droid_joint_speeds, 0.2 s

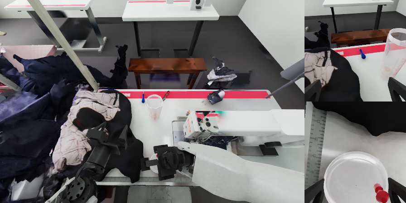R joints -33 -37 83 105 4 -47 43, 324 19 28, -6 31 -95, 99 16 -1, 83. L joints -27 36 -17 -122 27 8 -22, 444 196 199, 95 -17 -27, -18 -98 -1, 88. Camera 305 41 622, 51 2 -86, 1 -100 -2

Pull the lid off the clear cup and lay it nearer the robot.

[0.01, 0.02, -0.01, -0.06, 0.00, 0.02, -0.01, 0.11, 0.00, 0.00, 0.00, 0.00, 0.00, 0.00, 0.00, 0.00]
